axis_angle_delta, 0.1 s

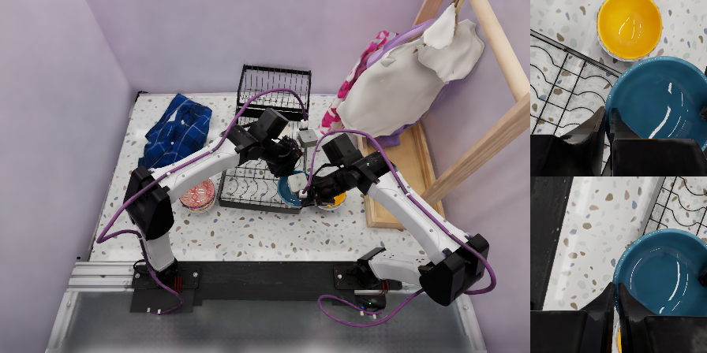R 162 -99 189, -10 71 -70, 96 25 12, 6. L 268 -72 184, 13 -69 -71, -94 -32 14, 7. Camera -178 4 944, 49 0 -87, 0 -100 0

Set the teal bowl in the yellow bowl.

right position: 0.1 0.0 0.1; rotation: 0.62 -0.78 0.05 0.3; gripper: 0.0
left rotation: -0.09 0.55 0.83 0.2; gripper: 2.6
